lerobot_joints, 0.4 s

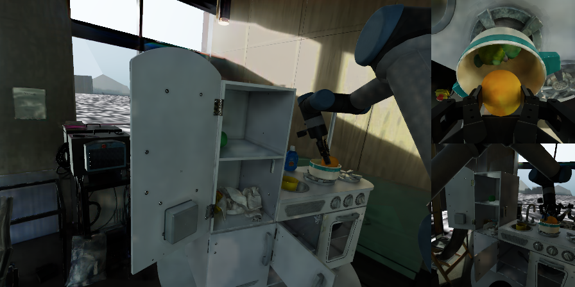R joints -221 -48 68 -96 -114 -60, 550 -427 554, -43 -16 -89, 37 -93 -1, 48. Camera 143 510 780, 78 -59 -21, -59 -80 8
{"j1.pos": -220.7, "j2.pos": -47.6, "j3.pos": 68.1, "j4.pos": -96.4, "j5.pos": -113.6, "j6.pos": -59.6, "grip.pos": 57}

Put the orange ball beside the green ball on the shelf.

{"j1.pos": -220.4, "j2.pos": -49.5, "j3.pos": 65.5, "j4.pos": -92.7, "j5.pos": -113.4, "j6.pos": -59.3, "grip.pos": 35}
